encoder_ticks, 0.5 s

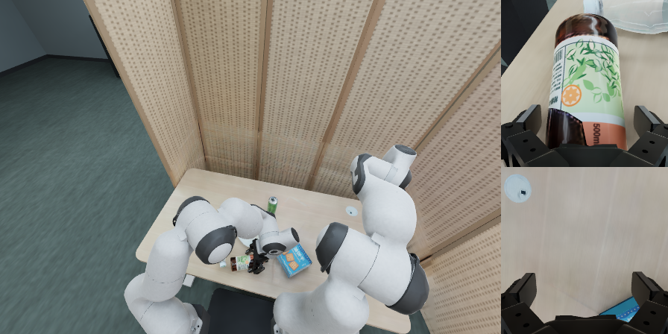R joints -11 0 -23 -112 0 111 12, 458 -564 348, 0 0 -100, -100 2 0, 85. L joints -35 30 -20 -125 26 112 139, 264 -29 30, -14 63 -77, 98 20 -1, 85. Camera -99 -39 1129, 69 2 -72, 5 -100 2
1919,2046,1789,777,2046,3315,2183,85,1655,2387,1826,620,2345,3326,3631,85

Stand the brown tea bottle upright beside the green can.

1919,2046,1789,777,2046,3315,2183,85,1656,2386,1823,621,2345,3325,3629,28
